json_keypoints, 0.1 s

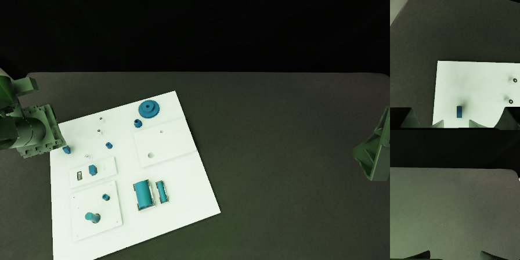R 336 -252 232, 73 -1 -68, -1 -100 1, 74. L 424 394 63, 48 22 -85, 37 -93 -3, 37. Camera 201 32 567, 47 3 -88, 1 -100 -2
{"right": {"points": [247.4, -251.5, 313.3, 335.9, -205.5, 231.7, 335.3, -299.5, 232.2]}, "left": {"points": [366.3, 367.4, 164.5, 435.0, 367.8, 62.0, 413.7, 420.7, 63.9]}}

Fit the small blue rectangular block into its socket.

{"right": {"points": [247.5, -251.5, 313.3, 335.9, -205.5, 231.5, 335.2, -299.5, 232.1]}, "left": {"points": [361.2, 365.0, 165.9, 427.2, 360.3, 61.8, 406.6, 413.1, 61.8]}}
